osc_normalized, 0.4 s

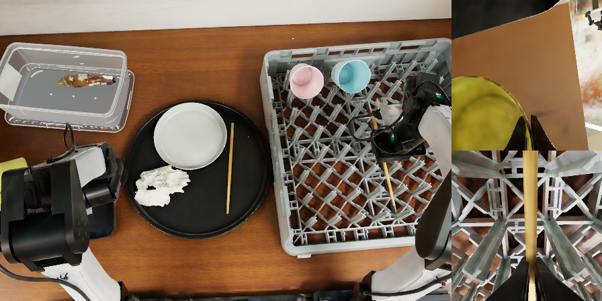R 324 -343 74, 3 -1 -100, 3 -100 1, 7. L 212 445 134, -20 97 -11, -96 -17 24, 7. Camera 32 28 894, 36 -1 -93, -4 -100 -1

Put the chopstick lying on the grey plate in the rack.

[0.001, 0.000, -0.003, 0.000, 0.000, 0.003, 1.00, 0.000, 0.000, 0.000, 0.000, 0.000, 0.000, 1.00]
